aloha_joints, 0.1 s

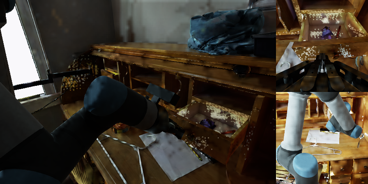R joints -216 -75 129 -181 -55 -37, 604 -93 212, 74 18 -64, 23 -97 0, 1. Camera 378 -407 504, 29 87 -39, 94 -34 -6
[-3.764, -1.306, 2.245, -3.167, -0.953, -0.638, 0.01]

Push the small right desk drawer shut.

[-3.704, -1.245, 2.167, -3.181, -0.990, -0.581, 0.00]
